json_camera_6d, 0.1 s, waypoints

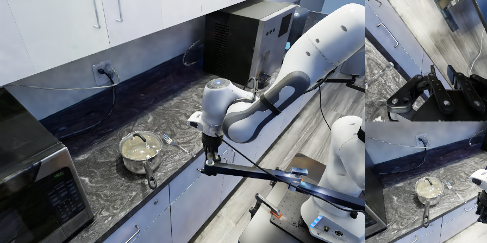R 103 158 950, 0 79 62, 24 60 -76, 30. Camera 798, 0 -79 -62
{"arm": {"position": [0.103, 0.158, 0.950], "rotation": [0.970, -0.153, 0.189, 0.243, 0.599, -0.763], "gripper": 0.030}}

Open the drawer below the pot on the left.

{"arm": {"position": [0.104, 0.163, 0.957], "rotation": [0.962, -0.207, 0.178, 0.269, 0.617, -0.740], "gripper": 0.030}}
